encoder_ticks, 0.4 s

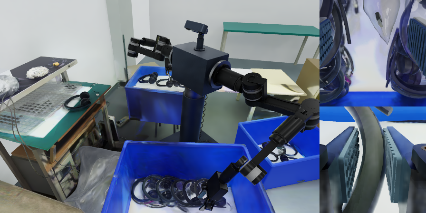R joints -161 -31 -113 51 -103 -39, -109 -407 5, 38 64 -67, 79 -60 -13, 18. L joints 29 -11 -104 75 -45 45, 380 504 -179, 27 -22 -94, 62 79 0, 57. Camera 852 823 775, -47 -68 -56, -83 56 0
221,1692,759,2629,880,1608,18,2383,1924,866,2904,1537,2557,57

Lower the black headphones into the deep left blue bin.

649,1349,736,2321,965,1836,0,2203,1935,839,2945,1377,2466,58
